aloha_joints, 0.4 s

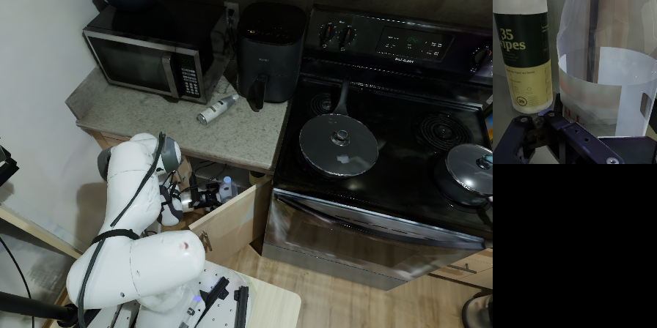R joints 34 88 1 -91 -88 98 0, 474 16 -262, 53 -84 -15, -85 -53 1, 79. Camera -63 -241 892, 52 17 -83, 32 -95 0
[0.586, 1.529, 0.010, -1.580, -1.542, 1.711, -0.006, 0.89]

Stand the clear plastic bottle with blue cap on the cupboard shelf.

[0.596, 1.554, -0.002, -1.558, -1.570, 1.714, -0.005, 0.44]
